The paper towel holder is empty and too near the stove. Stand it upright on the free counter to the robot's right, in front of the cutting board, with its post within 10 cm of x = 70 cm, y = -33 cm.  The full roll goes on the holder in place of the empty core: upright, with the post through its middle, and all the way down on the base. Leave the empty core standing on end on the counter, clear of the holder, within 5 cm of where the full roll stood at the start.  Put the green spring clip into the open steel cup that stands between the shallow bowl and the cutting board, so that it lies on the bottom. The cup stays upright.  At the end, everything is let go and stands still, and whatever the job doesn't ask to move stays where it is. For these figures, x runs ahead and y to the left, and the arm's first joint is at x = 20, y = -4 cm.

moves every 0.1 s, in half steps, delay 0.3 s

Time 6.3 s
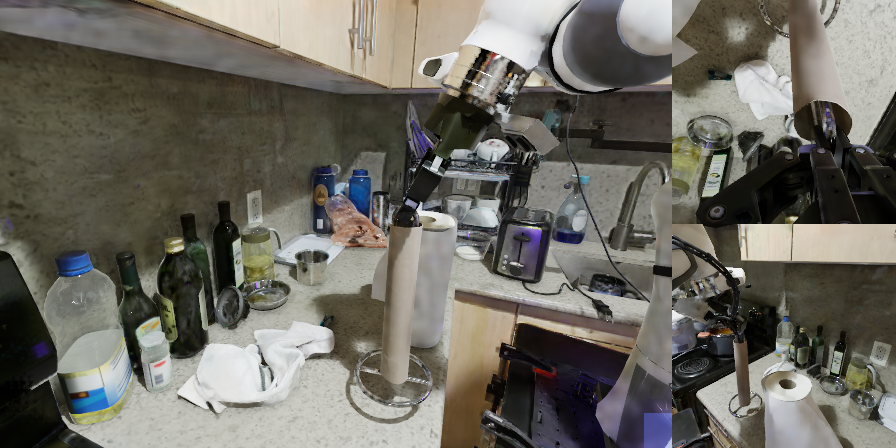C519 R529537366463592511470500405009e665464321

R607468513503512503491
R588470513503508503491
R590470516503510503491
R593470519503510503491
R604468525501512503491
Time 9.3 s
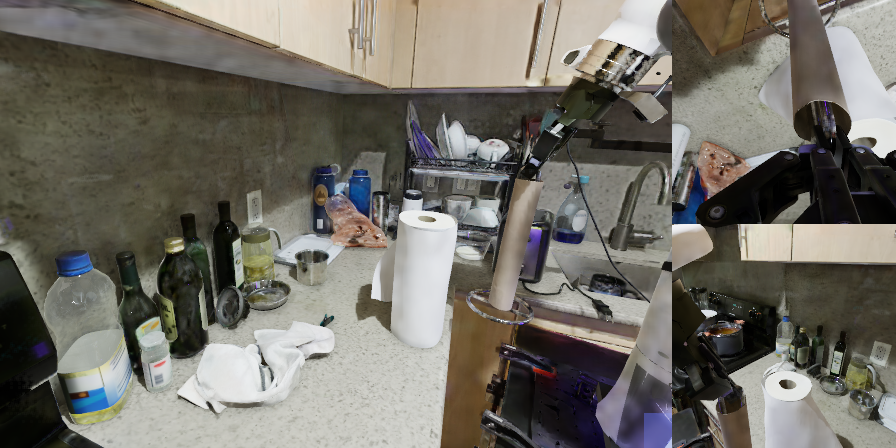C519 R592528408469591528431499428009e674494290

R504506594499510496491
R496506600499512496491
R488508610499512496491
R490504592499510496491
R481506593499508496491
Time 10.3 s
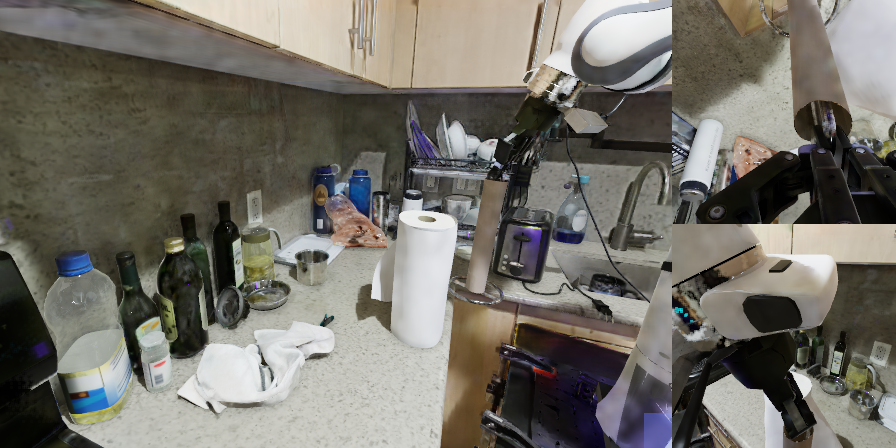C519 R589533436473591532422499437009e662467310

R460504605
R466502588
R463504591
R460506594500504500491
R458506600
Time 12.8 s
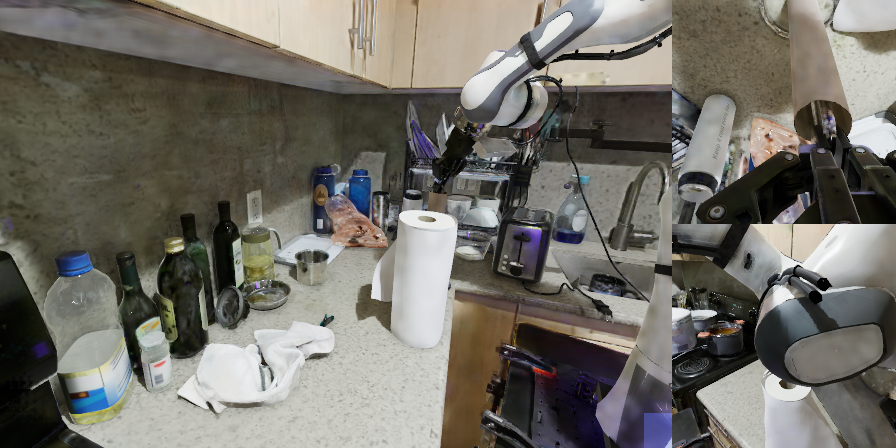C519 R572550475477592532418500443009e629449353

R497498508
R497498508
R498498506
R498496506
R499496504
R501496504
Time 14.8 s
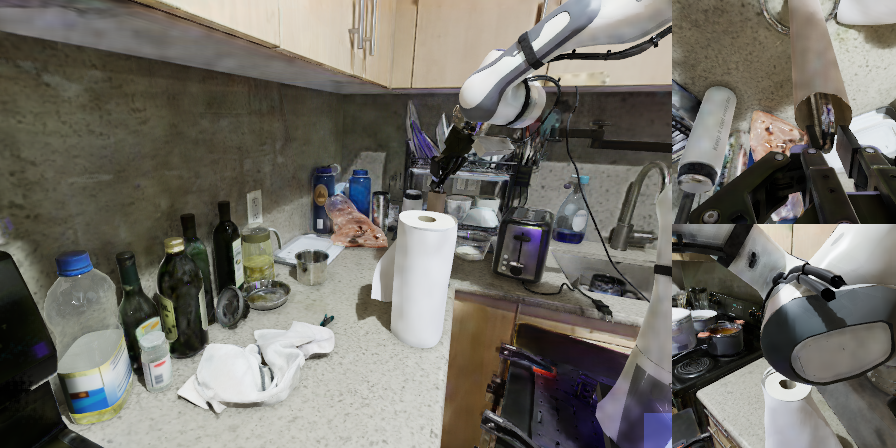C519 R571548477476591534419501441028e629449354

R501512490498500499525
R503510491498500499517
R502508494498500499508
R501504496
hold
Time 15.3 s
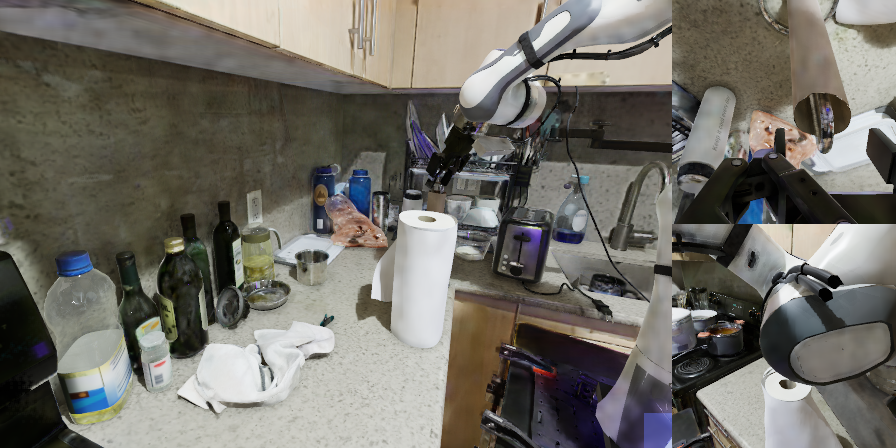C519 R571549476476591533419500441070e629449354

hold
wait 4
R502514501487500489500
R503532499473500480500
R501540504463500473500
R496542518459500465500
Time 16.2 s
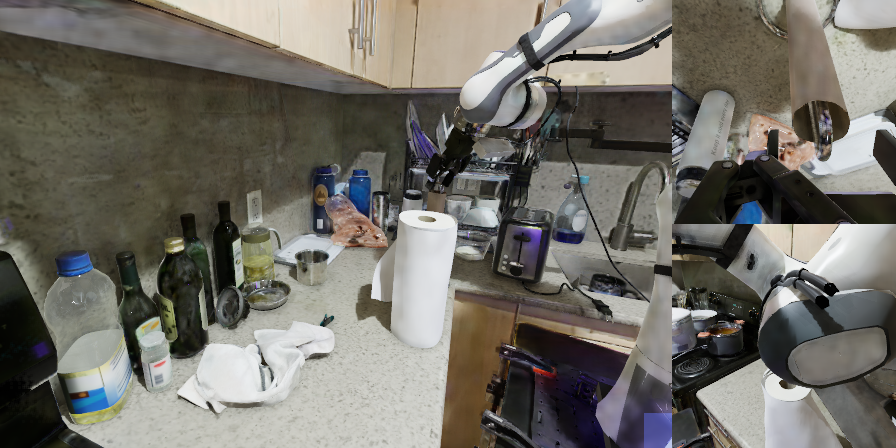C519 R572551474477593529419499441071e626449355

R493538527460498461500
R491536533463498460500
R492526535474498470500
R492518535486498478500
R496510530496498488460
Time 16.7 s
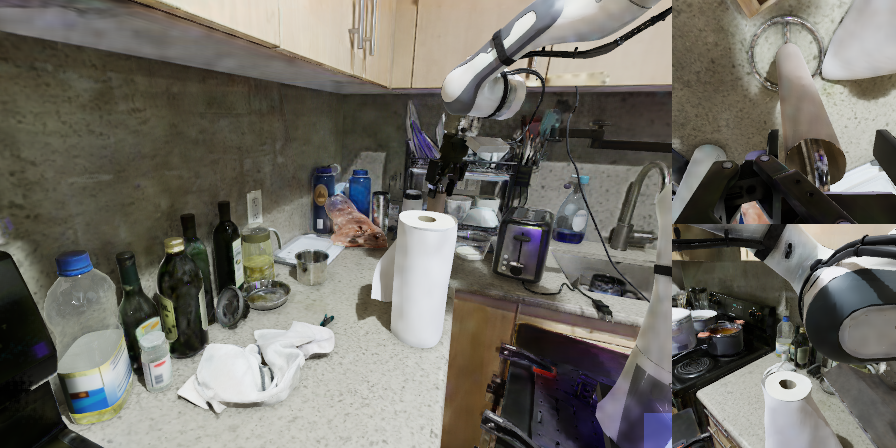C519 R573558472493600504418496442071e614451360

R501502522498498493460
R503496516499498496460
R502494513499498497460
R500496513499498497460
R497500509501498498460
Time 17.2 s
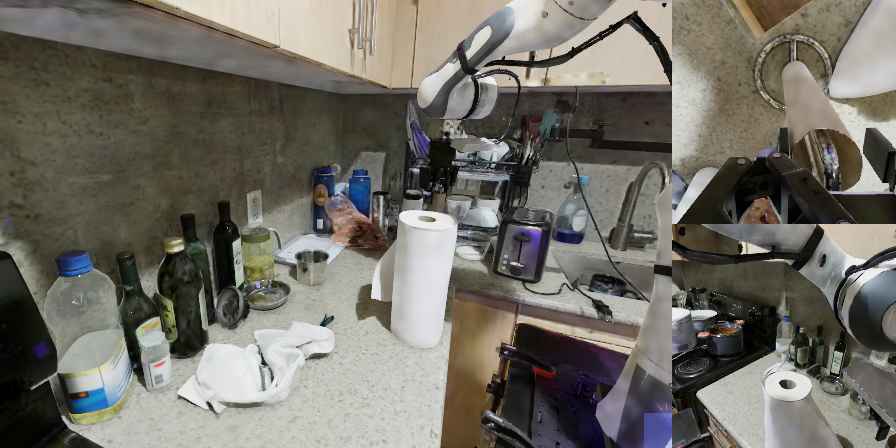C519 R572560474499600500418499442048e604453365

R498504506501498498460
R497504503501500498460
hold
hold
hold
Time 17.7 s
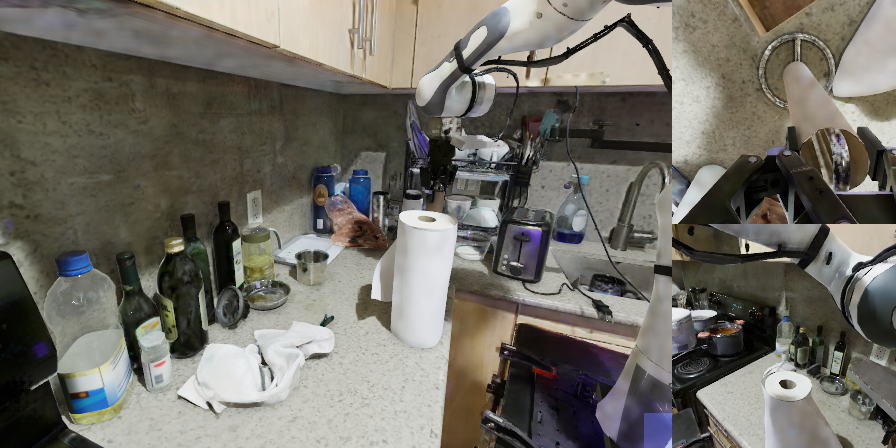C519 R572559476500600500419500441047e602454366

hold
R499472496
R501448492
R501414490
R504390489
R506366487
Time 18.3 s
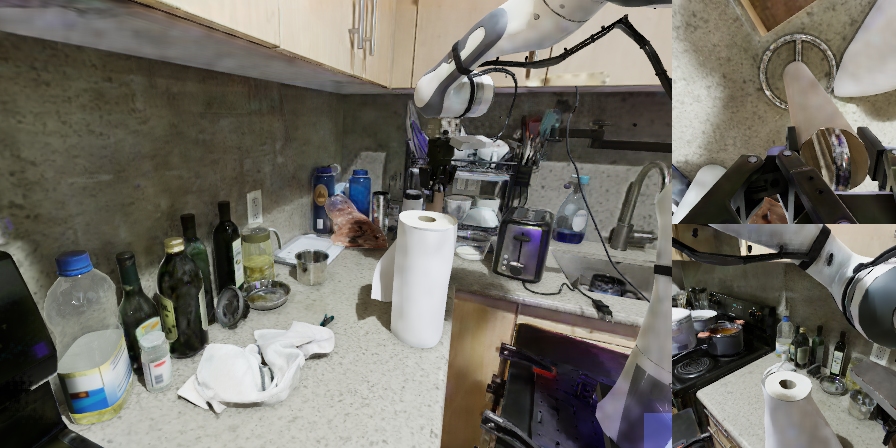C519 R572558476500600500419500441047e603454366

R508354488
R510348489
R511346491
R511348491
R508350494
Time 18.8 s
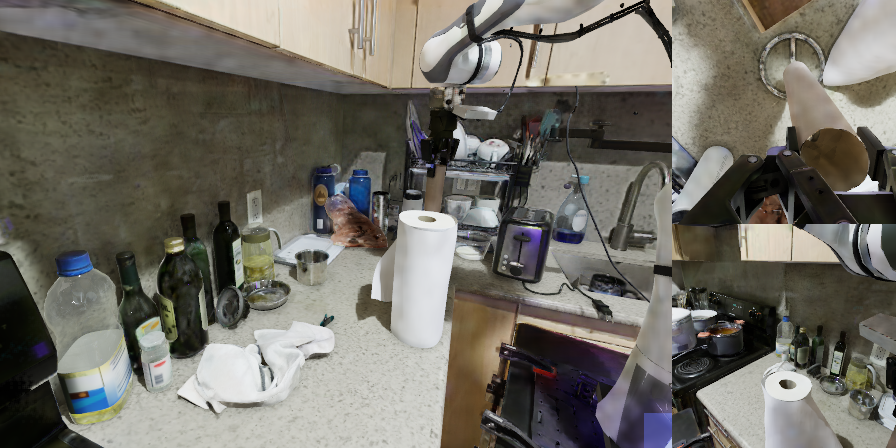C519 R571533476499600499420498440047e609452363

R508352496502504494490
R507352498502504494490
R508352501502504494490
R509354503500504494490
R508366509500504494490
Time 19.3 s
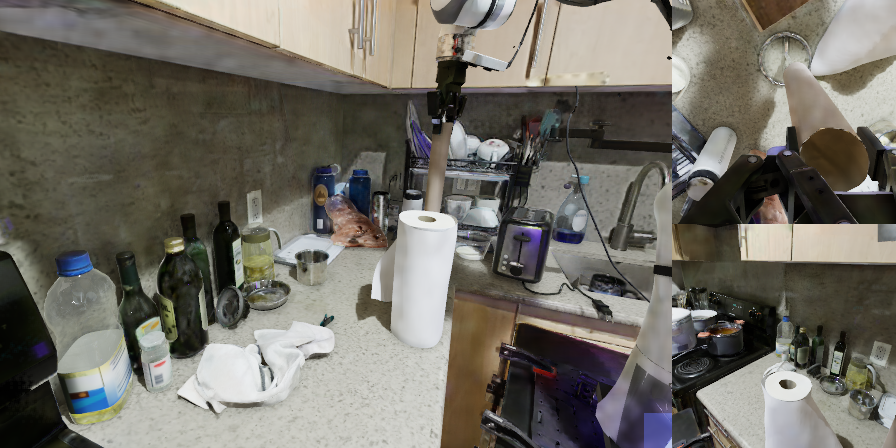C519 R571507474497600499420497440047e611451362

R506378515500504494490
R505404516501502492490
R507424517503502492490
R501452498503504491490
R497470478503506492490
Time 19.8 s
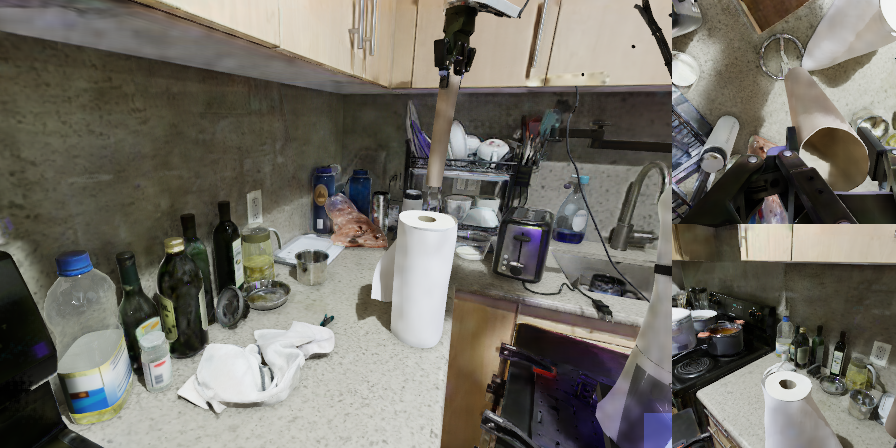C519 R571480472497600499420497440047e606453365

R489486452502508494490
R486492430501512496490
R482498409501514498490
R492504425499512502490
R492508423501512504490
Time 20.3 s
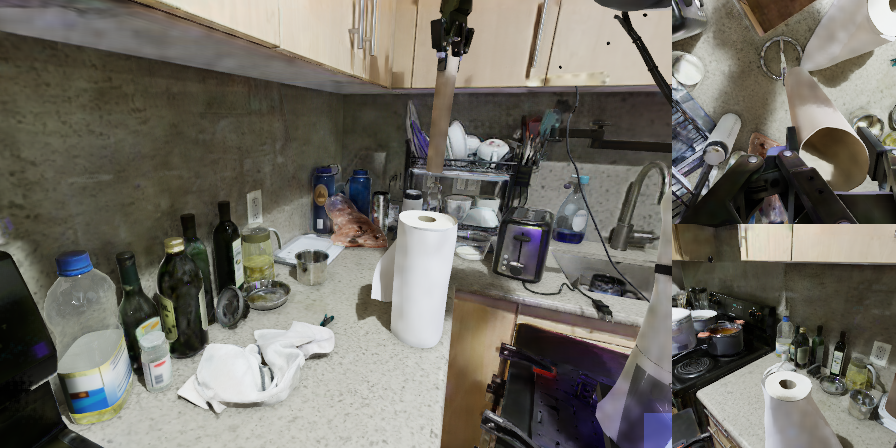C519 R567475467501600500419501441047e604454366

R491514421501512504490
R483516414503514503490
R483516431505510504490
R481516430507510504490
R480516428507512504490
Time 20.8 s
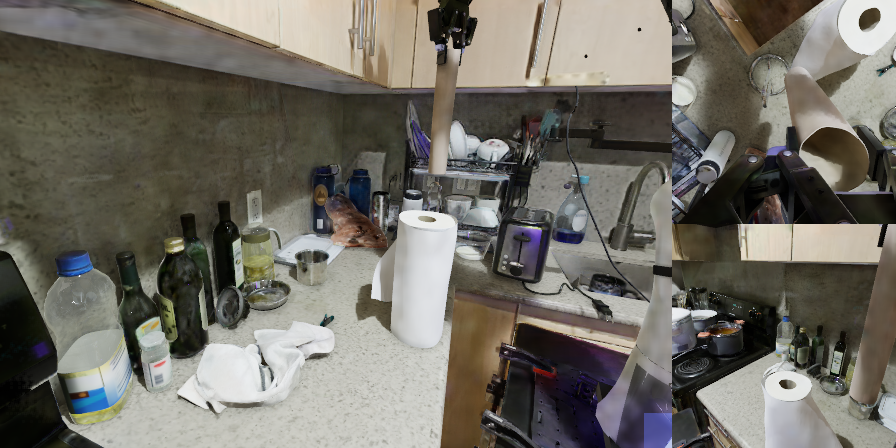C519 R562474451502600497415500447047e614450358

R477516418508514503490
R482514435508510503490
R481514432508510503490
R481514430508512503490
R476516420509514503490
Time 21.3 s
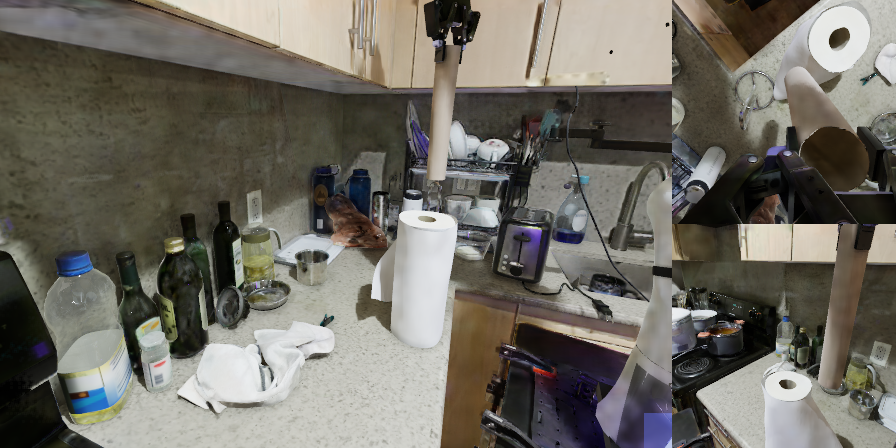C519 R558475438501600496413499451047e622449352

R483514439510512501490
R482514435510512501490
R481514432510512501490
R476514422509514503490
R481512439509512503490
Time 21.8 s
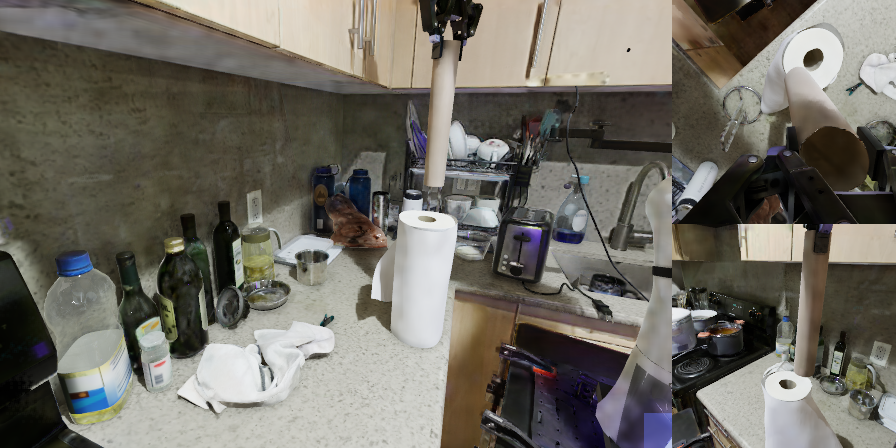C519 R553476424501600496411499455047e629448348

R479512436509512503490
R479514432509514503490
R472514421509514503490
R477514437509512505490
R474516432509512505490
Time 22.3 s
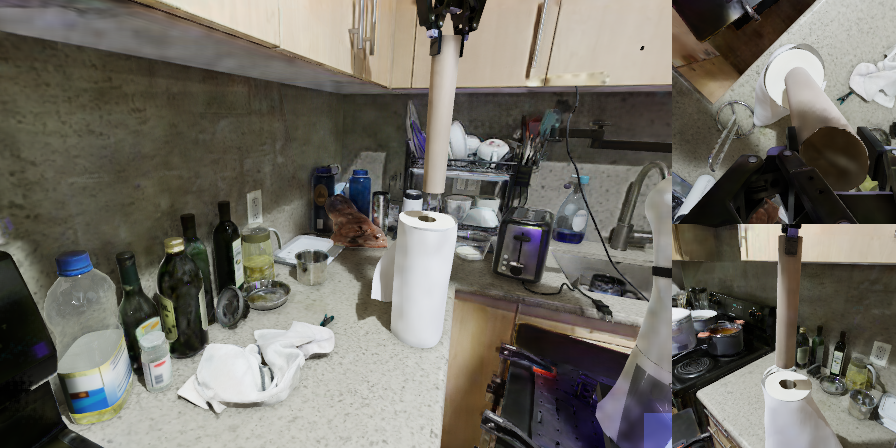C519 R548476411502600496408500460047e633449345

R474520428506514506490
R470522420506514506490
R470542420506514506490
R472560427506512506490
R481562445504512506490
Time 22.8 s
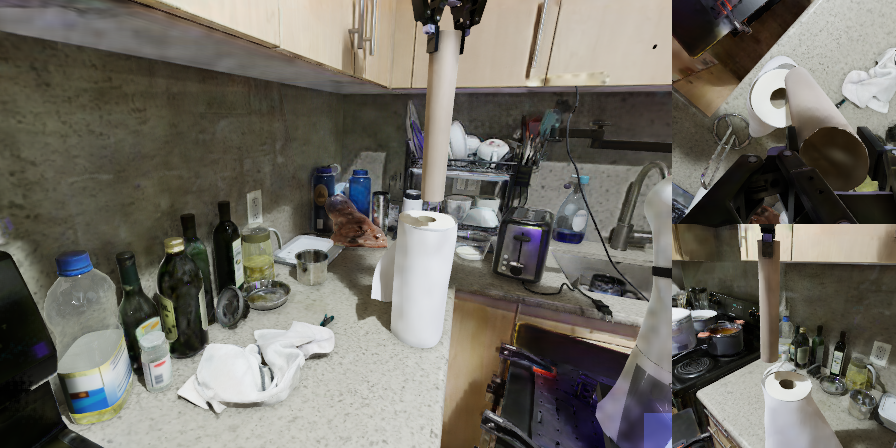C519 R542478396503600497406501465047e637449342

R489578463504510506490
R495590477504508506490
R498602482506506506490
R501580485506506506490
R503582486506506506490
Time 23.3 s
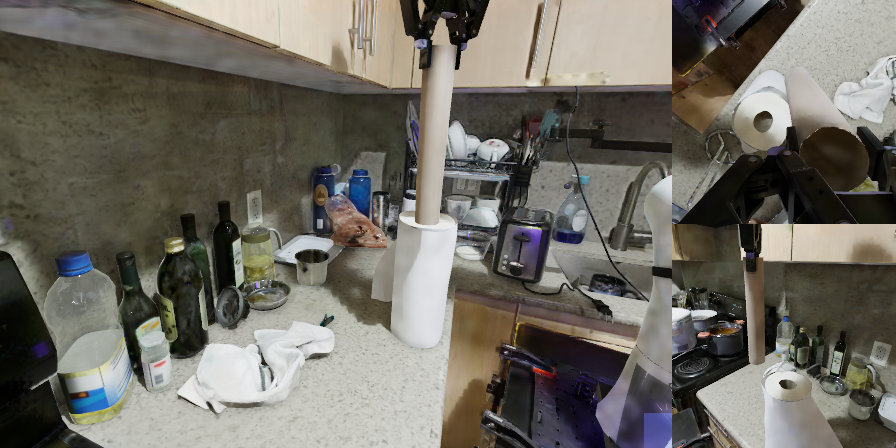C519 R539487388503600497405502468047e640450339

R503584491506506506490
R503596492506504506490
R504582493506504506490
R506586496506506506490
R506590500508506507490
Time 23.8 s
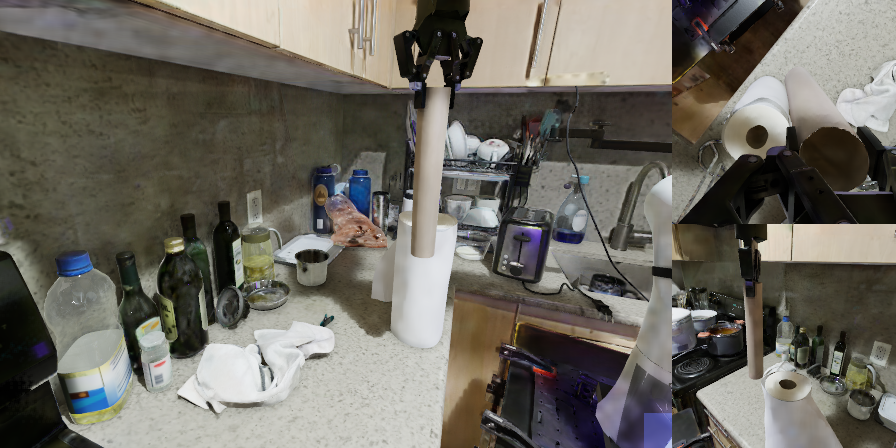C519 R538502386503600497405502469047e644451338

R508600503508506507490
R509582503506506506490
R509584503507504504490
R509586505509504505490
R509598505508504507490
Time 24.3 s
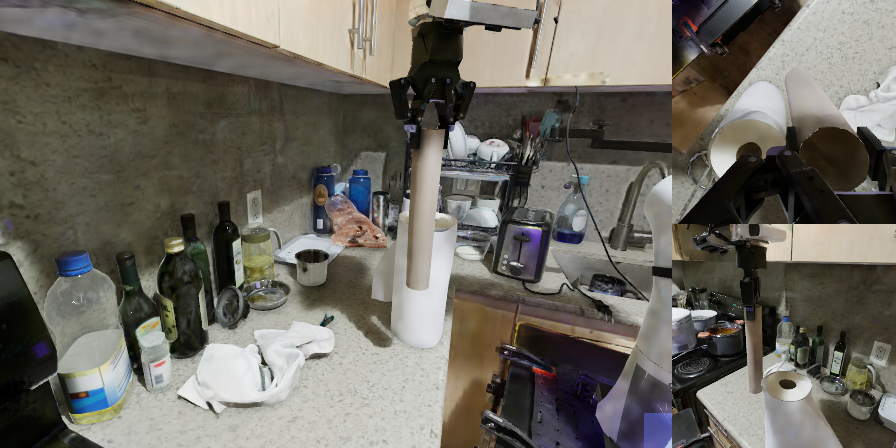C519 R538519385503600496405501469047e645451338

R511580506509504505490
R511584506509504505490
R510588508509504505490
R508598509509504505490
R509582511508504503490
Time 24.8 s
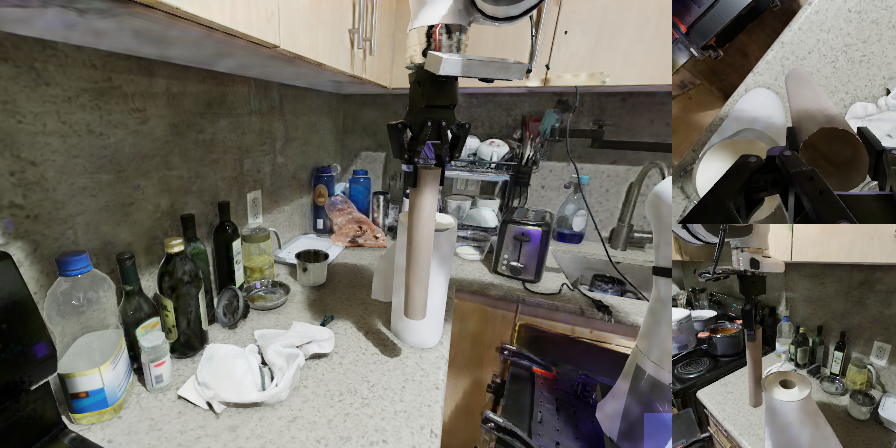C519 R538532384502600496405501469047e645451337

R509582511508504503490
R506578513509504503490
R506576513509502503490
R506570513509502503490
R506552513509502503490
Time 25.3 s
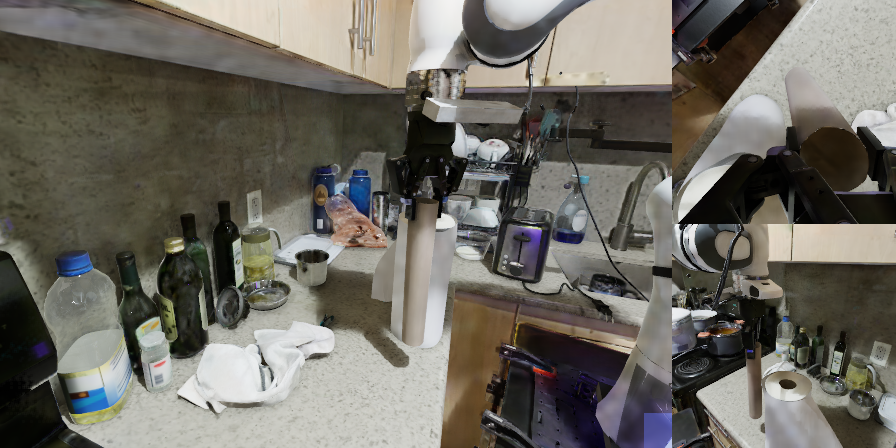C519 R538545384501600496405500470047e644451338

R506544515509502503490
R506538515509502503490
R508536513508502503490
R508536513508502501490
R508534513508502501490
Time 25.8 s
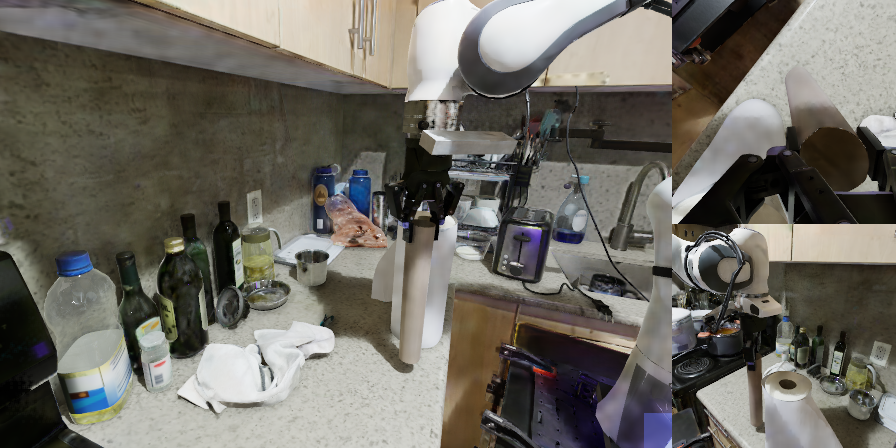C519 R538555384501600496405500470047e641450339

R506532513509500503490
R506532513509500503490
R506528513509500503490
R508522513508500503490
R506516513508502503490
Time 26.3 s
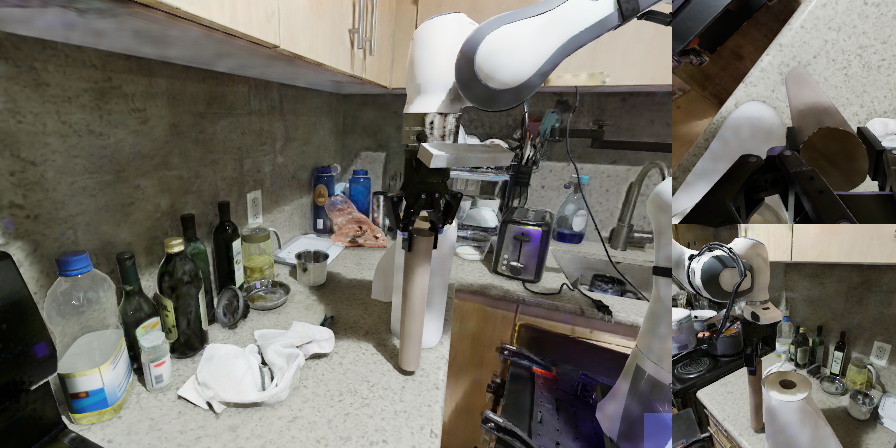C519 R538558384501600496404500470047e640450339

R506514513508500503490
R506512513509500503490
R507512511509500503490
R508510509508500503490
R506506502
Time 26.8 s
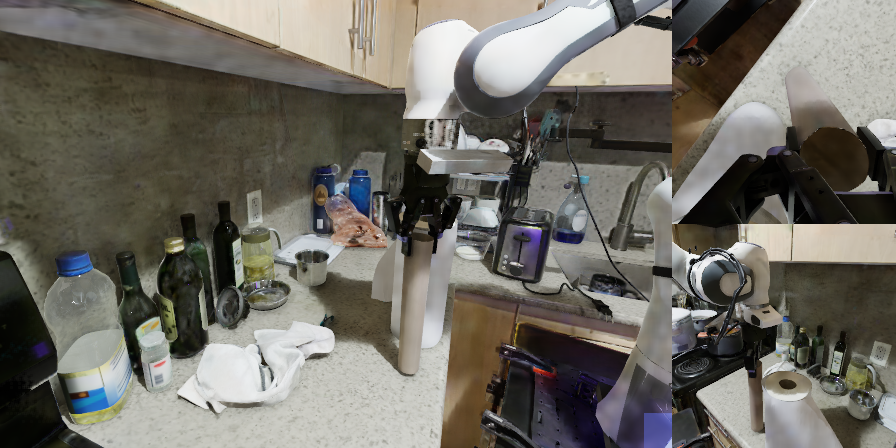C519 R538560385501600497405500470047e639450339

hold
R503496497
R503496499
R503496499
hold
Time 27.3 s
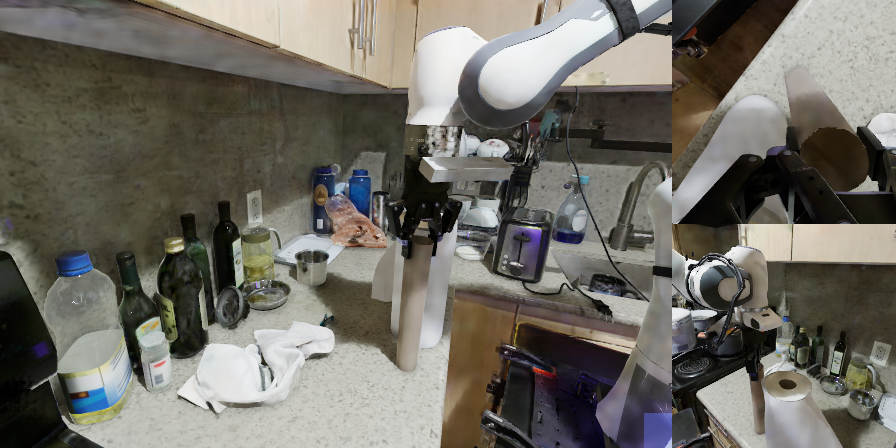C519 R538562385500600500405500470047e639450339

hold
hold
R500500500499500497522
R500500500499500497522
R500500500499500497522
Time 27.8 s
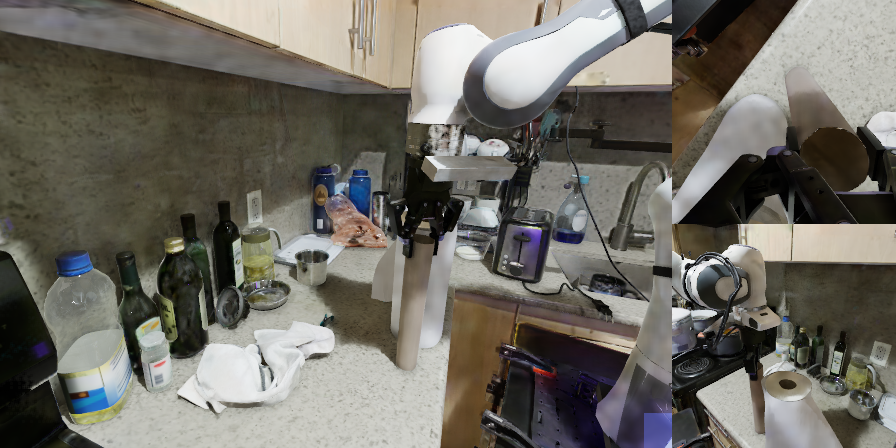C519 R539561385499600500404500470047e640450338

R500500500499500497515
R500500500499500497506
hold
hold
hold
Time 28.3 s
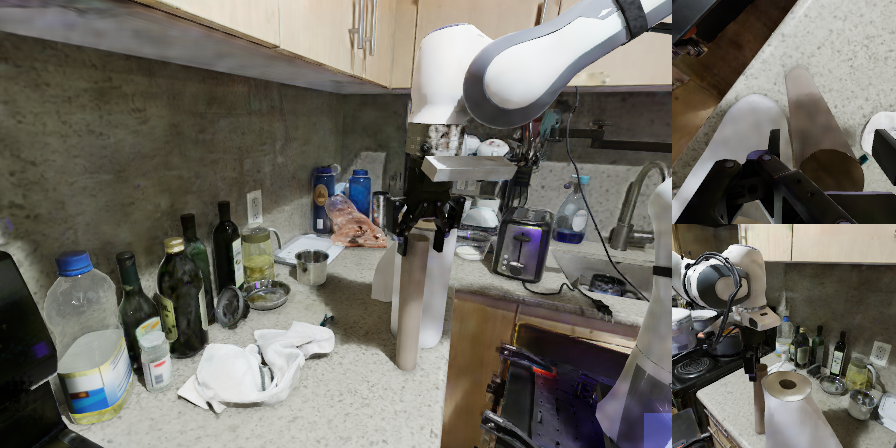C519 R539561385499600500404500470069e640450338

hold
hold
hold
R496498501
R496456501
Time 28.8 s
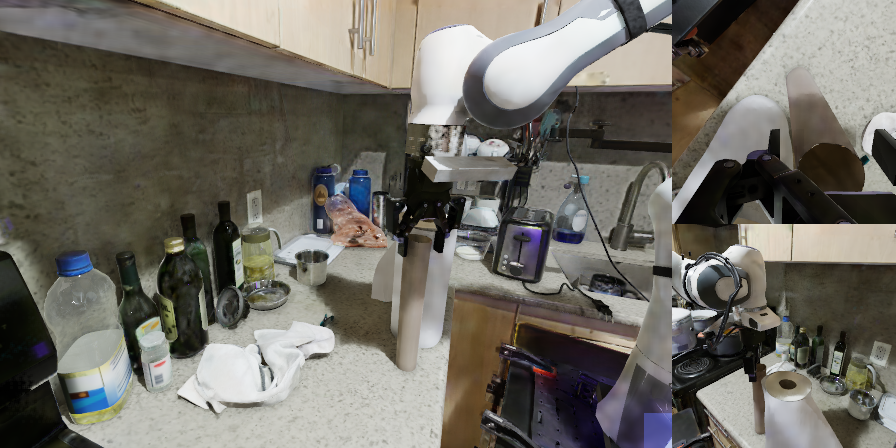C519 R539561385500600500404500470069e640450338

R497414501
R497398520499508502487
R500398538501514504487
R505430561501520504490
R507462578499526504500
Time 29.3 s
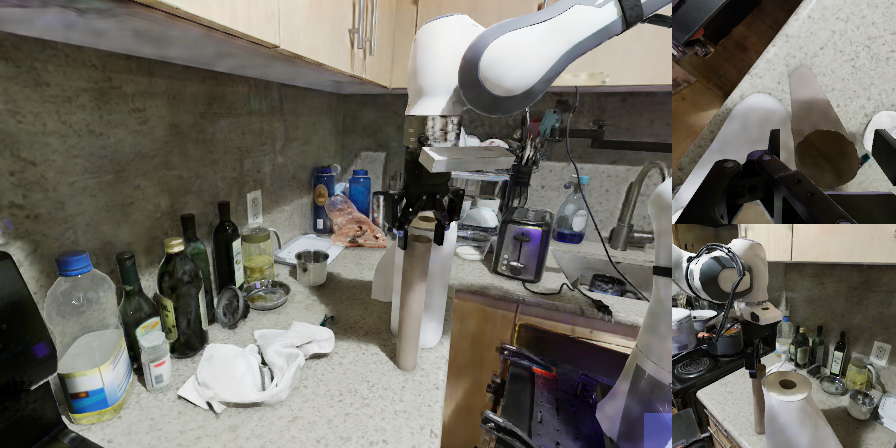C519 R538552387502600500404502472061e640450338

R506486570497522501500
R504498575497524501500
R500500576498524499500
R498500573498522499500
R496500556500516500500
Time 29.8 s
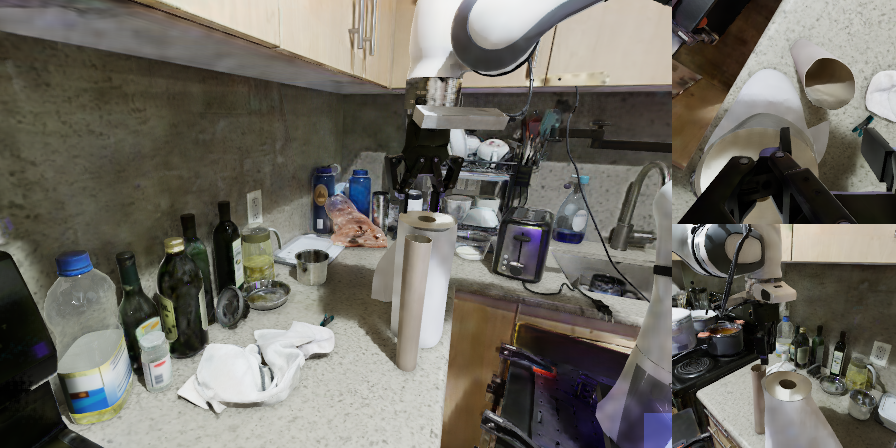C519 R540544400500600500401500486055e639450338

R497500547500514500500
R497500541499512502500
R497498539499512502500
R498498537499510502500
R497500533499510502500
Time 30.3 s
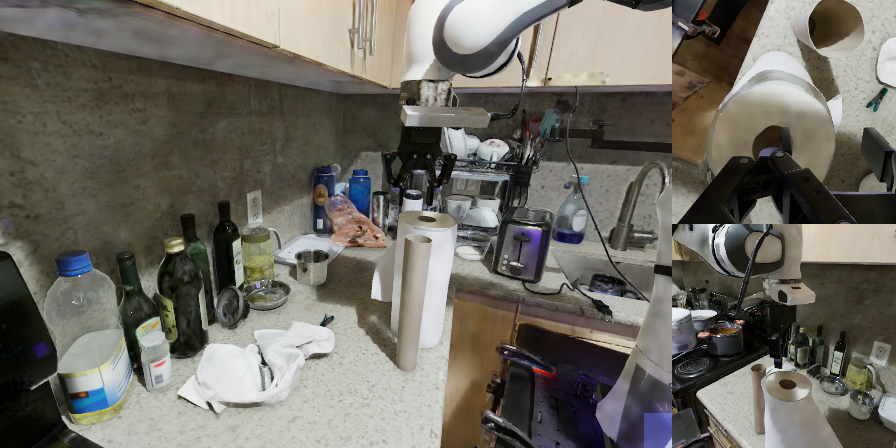C519 R540544409501600500400501495055e634449340

R497500528499508502500
R497500527499508502500
R498500525499508502500
R498500525499508502500
R498500518499506504500
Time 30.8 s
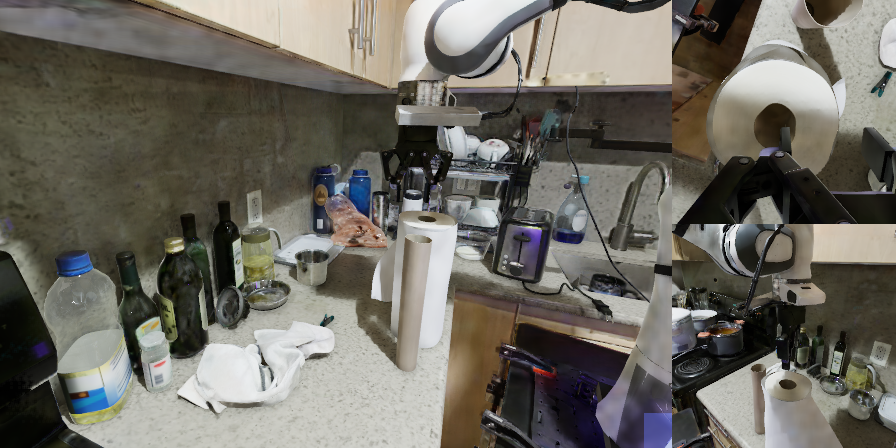C519 R540544414501600500400501500055e631448341

R498500512
R497500508
R499500504
R497500503
R497500503
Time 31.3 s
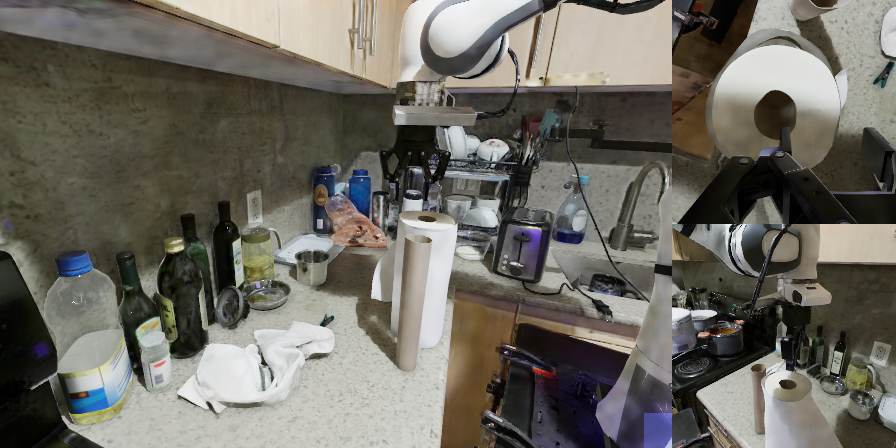C519 R540544416501600500400501503055e630448342

R496500501
R494500500
R494500500
R496500501
R496500501
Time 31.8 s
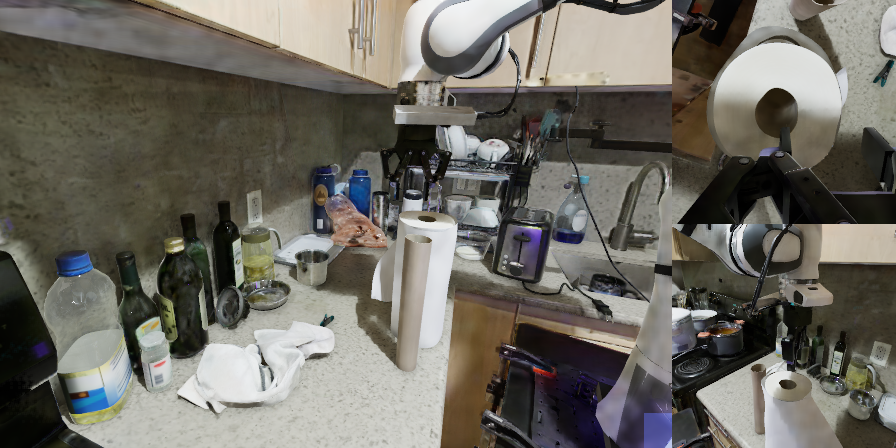C519 R540544417501600499400501504055e630448342

hold
hold
hold
hold
hold
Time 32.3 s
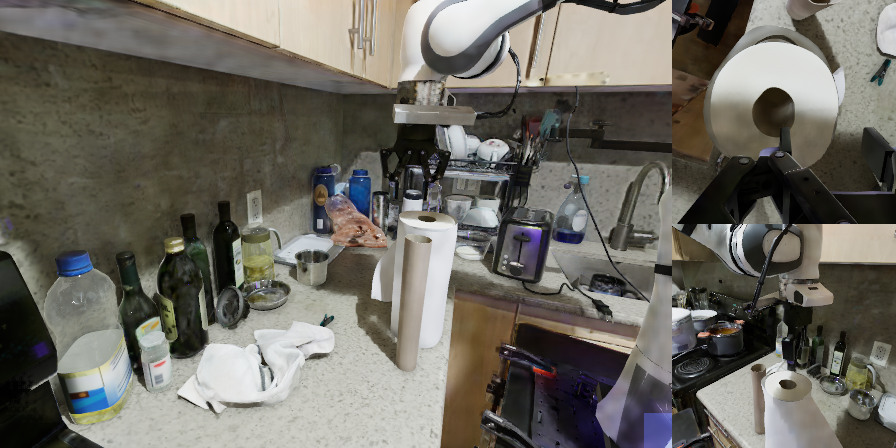C519 R539544417500600500400500504055e630448343

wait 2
R505526504500502500500
R508552507500506500500
R510570508501510498500
R511578506501512498500
R508568503501514498500
R508556501501514498500
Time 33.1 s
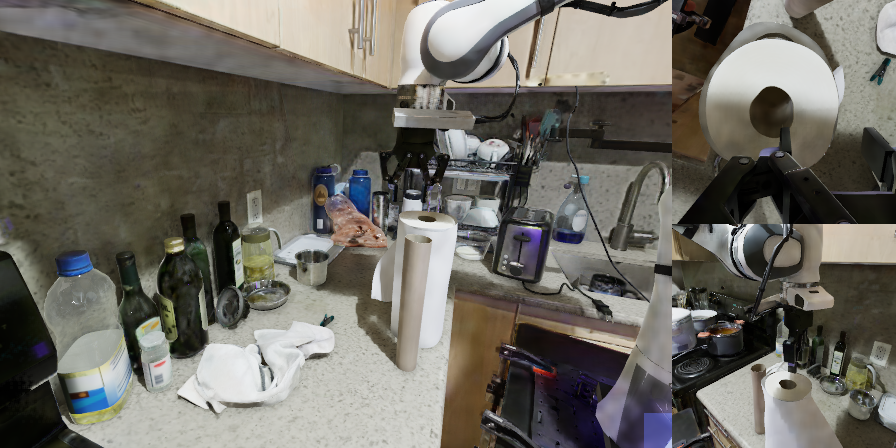C519 R540549418499600500400499505055e628448344

R507538498500512500500
R507524498500510500500
R509512499500508500460
R508506501500506500460
R508504501500506500460
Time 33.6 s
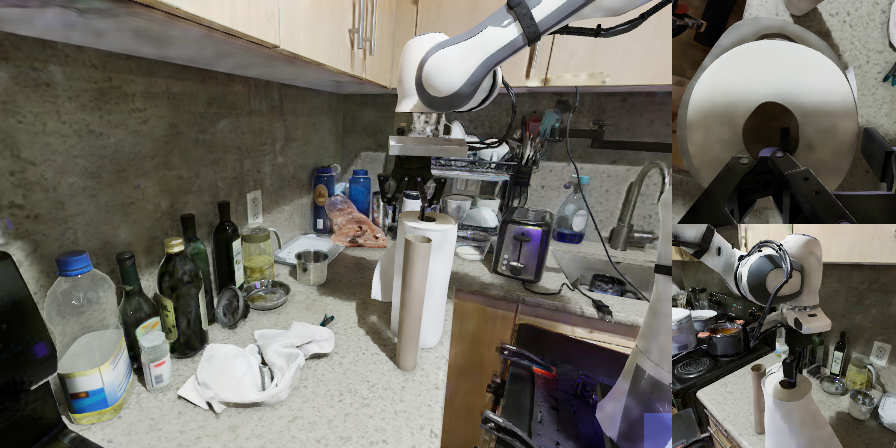C519 R540558418500600499400500509055e625448346

R508504501502506501460
R509504499501506498466
R507506498501504498471
R508506496501504498471
R508506496501502498471
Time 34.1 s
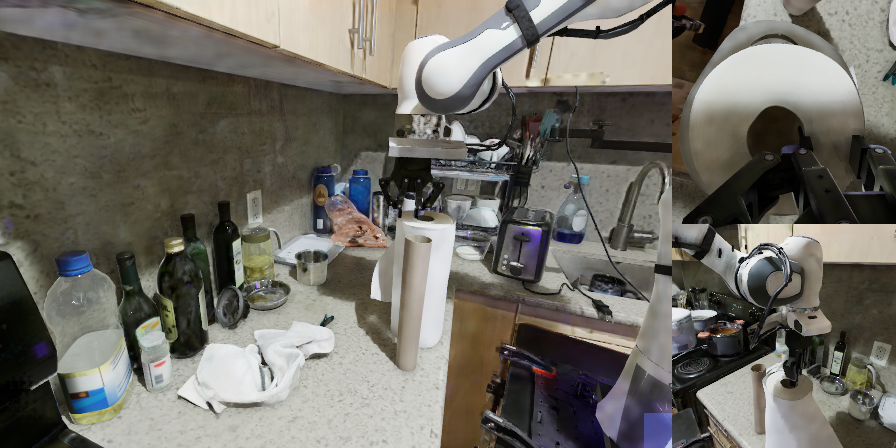C519 R540558419499600499401500510030e625448346

R508506496
R508506496
R508506496
R507506498
R505476497
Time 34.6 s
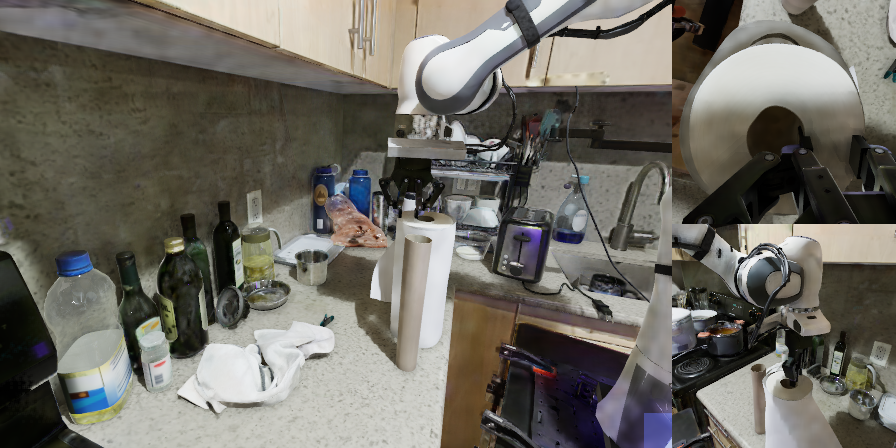C519 R540558419500600500401500512030e625448345

R505448497
R505408497
R503370499
R500332500
R499312502
R500354500
